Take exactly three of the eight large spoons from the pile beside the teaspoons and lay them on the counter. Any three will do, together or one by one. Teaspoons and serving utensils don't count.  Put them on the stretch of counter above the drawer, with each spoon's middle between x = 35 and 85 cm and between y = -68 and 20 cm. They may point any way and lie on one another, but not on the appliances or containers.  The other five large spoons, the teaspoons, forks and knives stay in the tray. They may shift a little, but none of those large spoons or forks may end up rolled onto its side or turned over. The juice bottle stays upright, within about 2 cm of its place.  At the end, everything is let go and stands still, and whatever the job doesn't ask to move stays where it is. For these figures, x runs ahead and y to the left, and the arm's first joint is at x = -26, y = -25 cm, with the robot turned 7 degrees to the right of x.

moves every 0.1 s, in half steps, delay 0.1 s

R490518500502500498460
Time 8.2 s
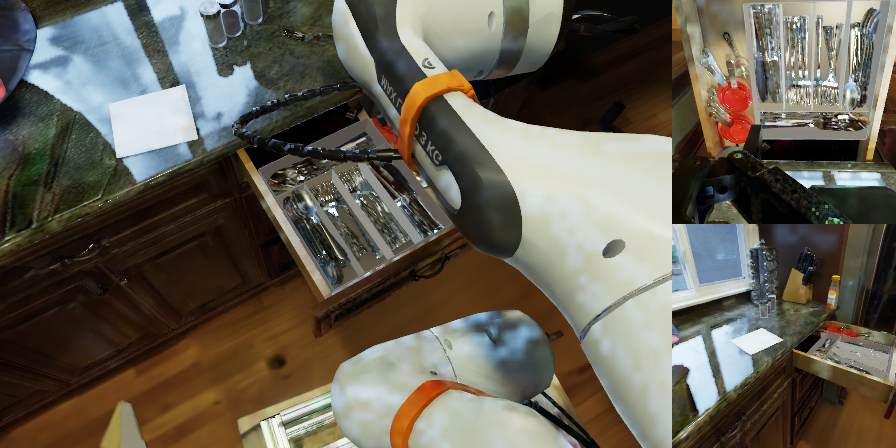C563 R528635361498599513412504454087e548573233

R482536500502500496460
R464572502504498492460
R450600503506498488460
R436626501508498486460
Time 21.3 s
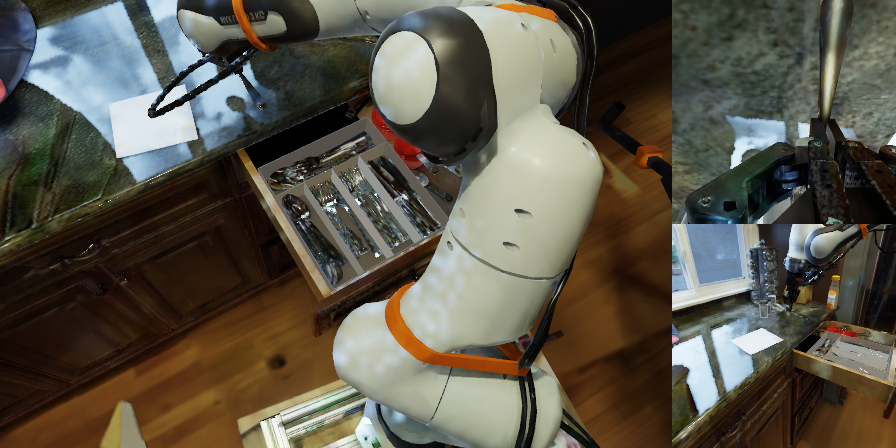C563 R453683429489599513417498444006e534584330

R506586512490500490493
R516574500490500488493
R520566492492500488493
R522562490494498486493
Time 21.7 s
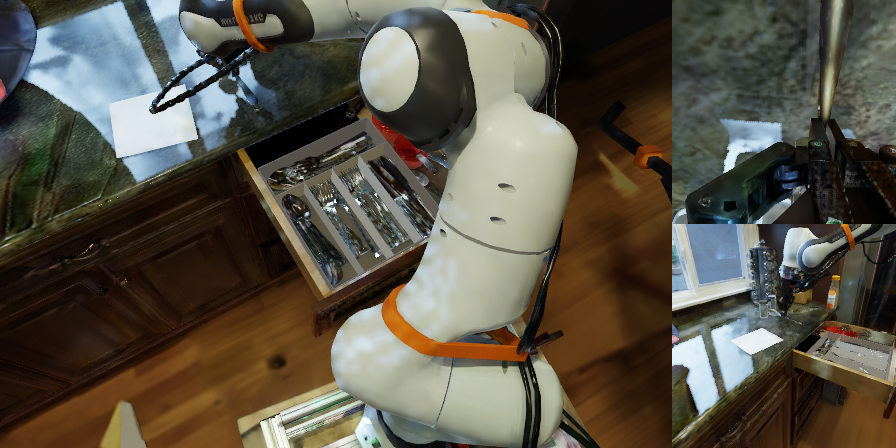C563 R452688431488599511417497444006e533589335

R522558488494498486493
R520556486494498488493
R520552486494500488493
R520550488494500488493
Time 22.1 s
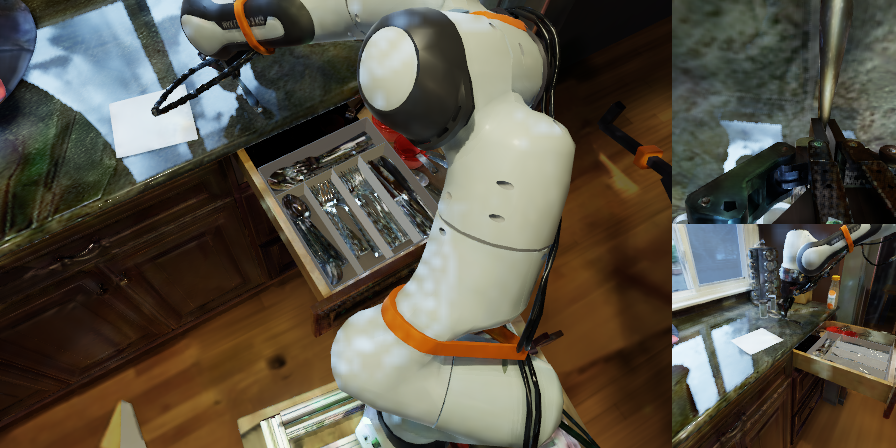C563 R452689431489599511417497444006e533590335

R520550488494500488493
R520550488494498488493
R516544488494498490493
R510528490496500492493
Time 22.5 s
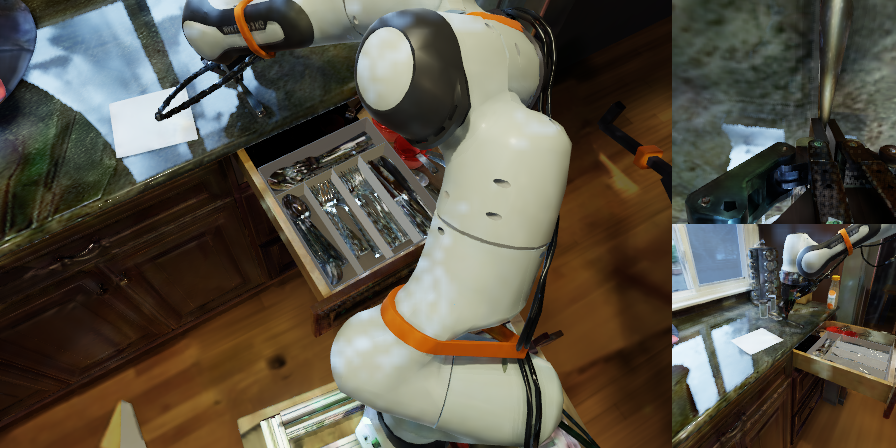C563 R454694430492599510418499443006e532591336

R506512494
R504502496
R504502496
R504502496
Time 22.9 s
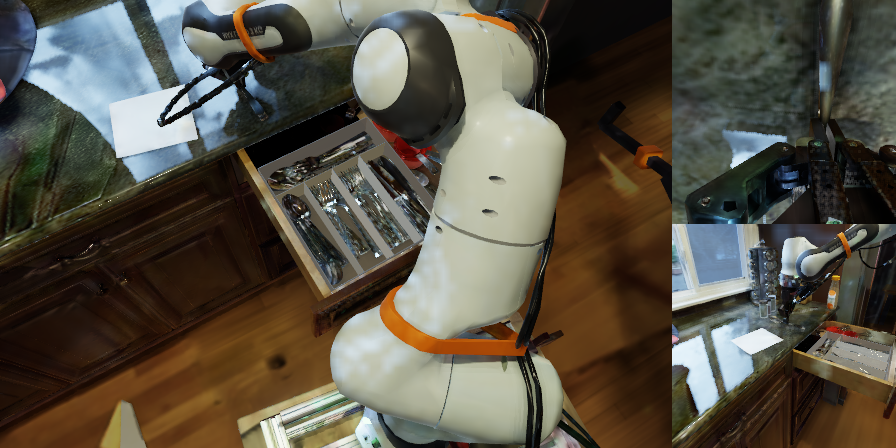C563 R454695430494599509417500444007e532592337

R504502496
R504502498
R504502498
R504502498
R504502498
R502502498
R502502498
R502502498
R502502498
R502502498
R500502498500500500529
R500500500500500500529
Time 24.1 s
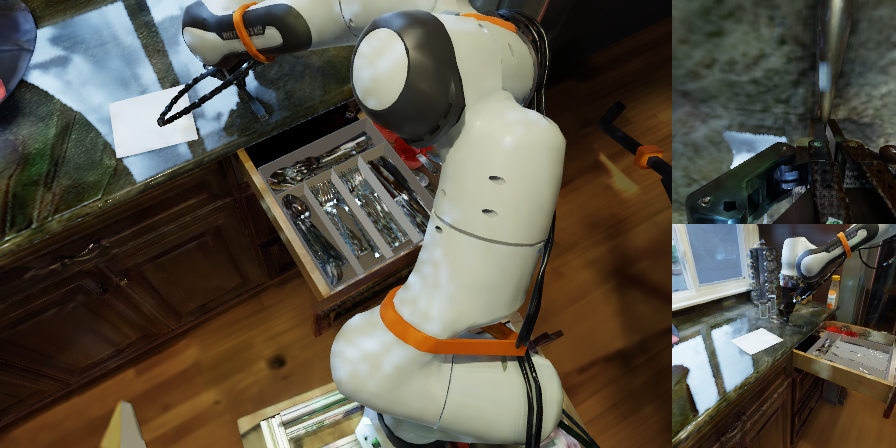C563 R454695430495599509417500444007e532592337

R498500500500500500528
R492494502500498502519
R488484502500498504510
R488476502
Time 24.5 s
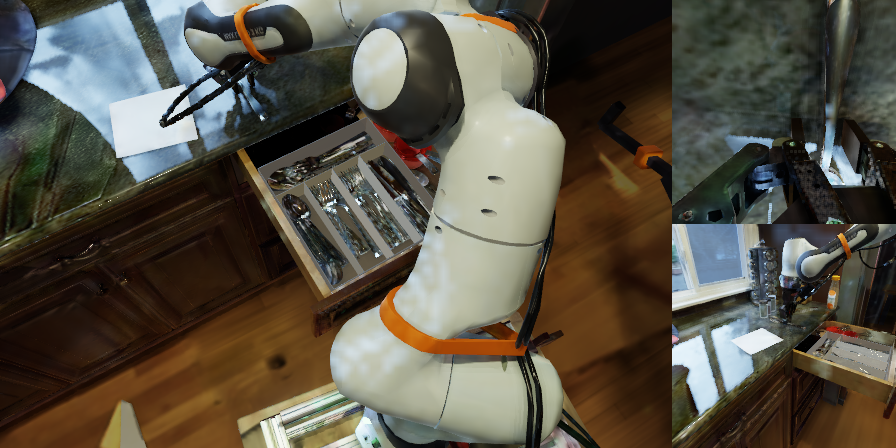C563 R456696429496600508417501444036e532592337

R488456504
R488434504
R490404498
R492384490
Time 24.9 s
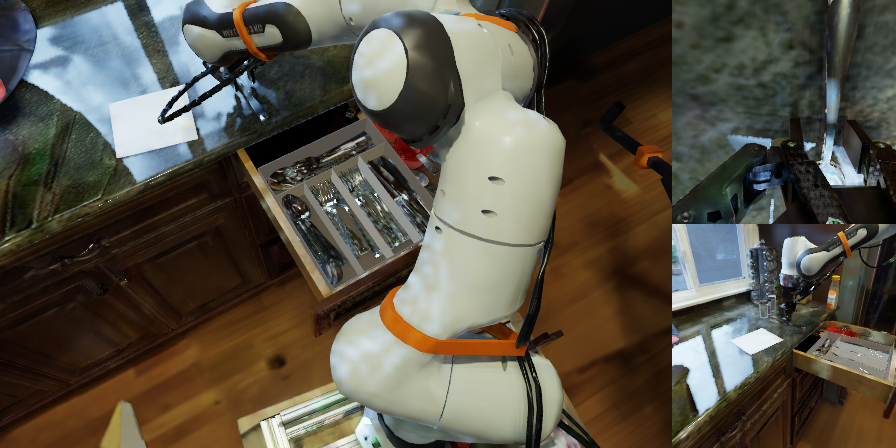C563 R455690430496600508417502445036e531589335

R498376480
R504376474
R508398472500496504500
R508418472500496504500e501452450
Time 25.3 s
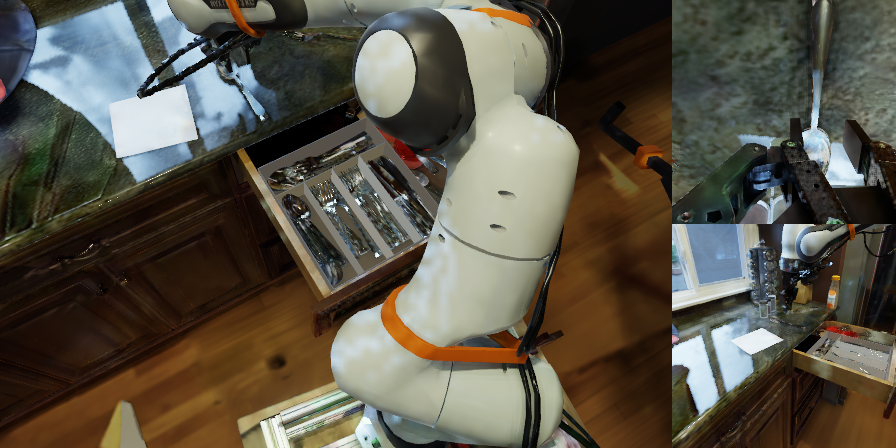C563 R456676428496600509416502445036e531585331

R506448478500494504500e502466462
R502470480500494504500
R502482486500494504500
R502488490500496504500
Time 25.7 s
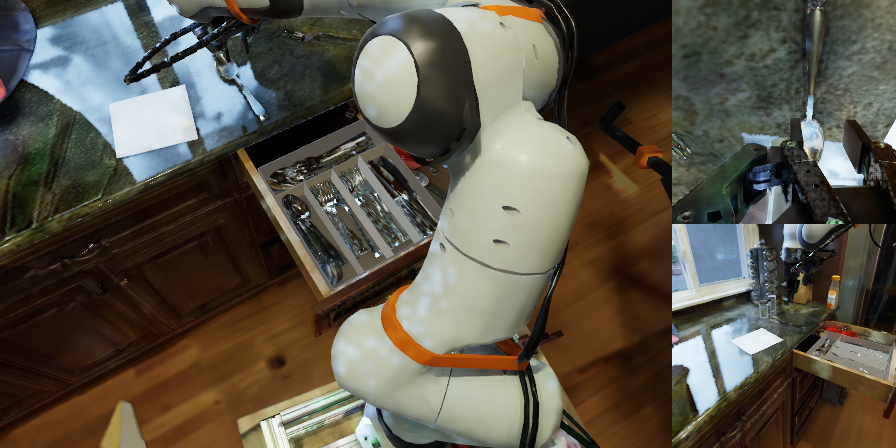C563 R457671426497600509416502445036e531581327

R500488492500496506500
R500486494500496506500
R498484496500496504500
R496488498
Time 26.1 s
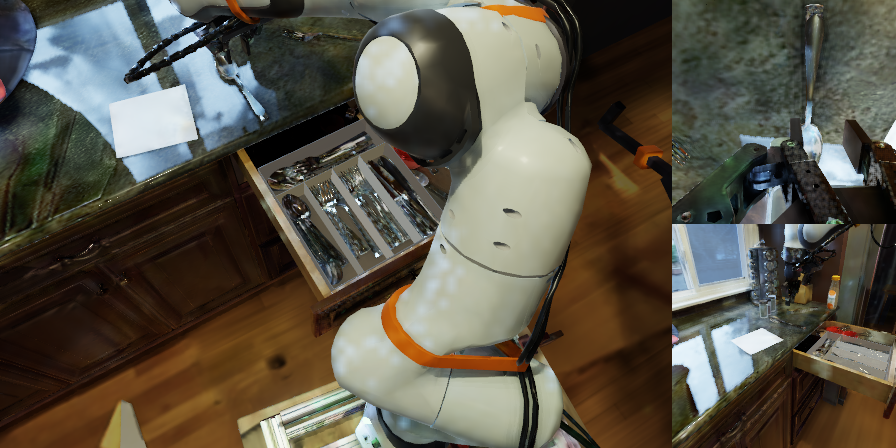C563 R457670426495600508417501444036e532581326

R494492498
R494498498
R496502500
R498502502
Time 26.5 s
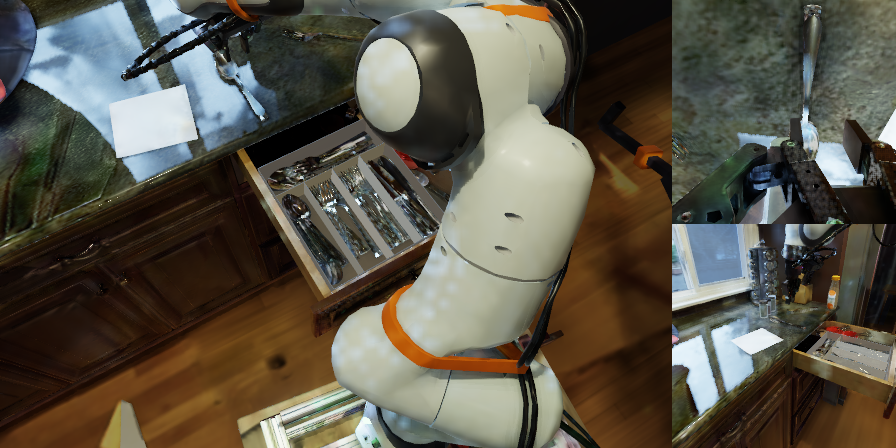C563 R457670425495600508418500443036e532580325

R498502504
hold
hold
hold
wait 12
